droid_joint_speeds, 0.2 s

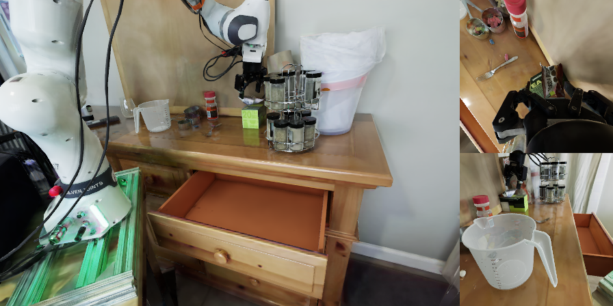R joints -1 21 24 -108 11 133 87, 586 289 126, 0 30 -95, 95 29 9, 84. Camera 217 -590 350, 25 85 -46, 94 -32 -10

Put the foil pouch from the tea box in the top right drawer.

[0.04, 0.06, -0.02, -0.01, -0.01, 0.08, 0.01, 0.03]
